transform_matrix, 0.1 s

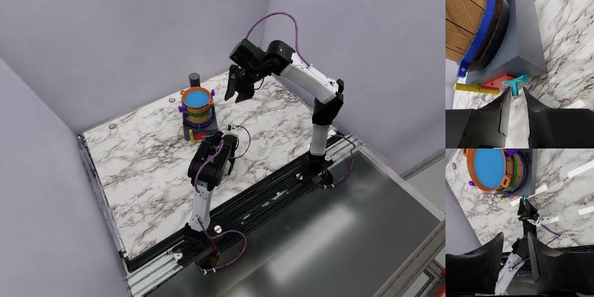R 324 -56 321, 58 15 -80, -35 -84 -41, 42. L 372 26 41, 94 -21 -25, -33 -66 -67, 20. Camera -183 311 940, 45 -29 -85, -54 -84 0
right matrix: 0.739 -0.349 0.576 0.324 -0.515 -0.844 0.149 -0.056 0.434 -0.406 -0.804 0.321; gripper: 0.042
left matrix: 0.023 -0.327 0.945 0.372 -0.718 -0.663 -0.212 0.026 0.696 -0.673 -0.250 0.041; gripper: 0.020

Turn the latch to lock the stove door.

right matrix: 0.739 -0.350 0.576 0.324 -0.515 -0.844 0.148 -0.057 0.435 -0.406 -0.804 0.321; gripper: 0.043
left matrix: 0.023 -0.308 0.951 0.368 -0.708 -0.676 -0.202 0.029 0.706 -0.669 -0.234 0.046; gripper: 0.019
